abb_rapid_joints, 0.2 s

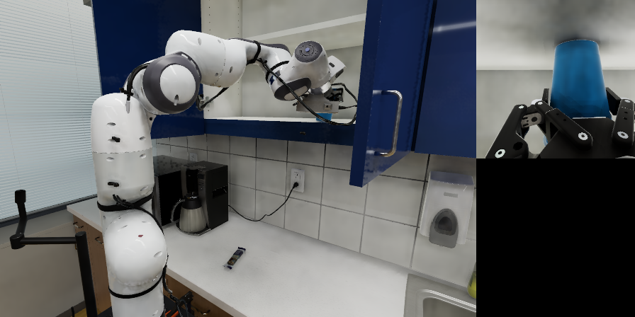R joints -21 0 5 -97 53 152 -61, 726 -173 711, 91 12 -39, -13 99 0, 78. Camera -249 -474 696, 79 58 -21, 60 -80 0
MoveAbsJ [-21.4,-0.1,4.9,-96.9,52.9,152.1,-61.0], vmax, fine, tool0;
g_MoveTo 78.3;

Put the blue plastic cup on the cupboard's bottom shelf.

MoveAbsJ [-21.1,0.8,4.9,-96.1,54.2,152.4,-62.6], vmax, fine, tool0;
